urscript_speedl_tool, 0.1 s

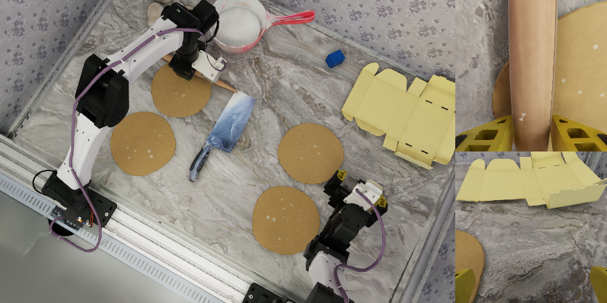R 339 993 123, 55 44 71, 80 -5 -59, 93. L -107 1038 466, -1 100 -1, -46 -1 -89, 28. Camera 1062, 0 98 21, 100 0 0

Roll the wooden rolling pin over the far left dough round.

speedl(in_tool([0.000, 0.000, 0.000, 0.00, 0.00, 0.00]), a=5) # right
rq_move(0) # right
speedl(in_tool([0.022, 0.070, -0.082, 0.10, 0.07, -0.61]), a=5) # left
rq_move(199) # left
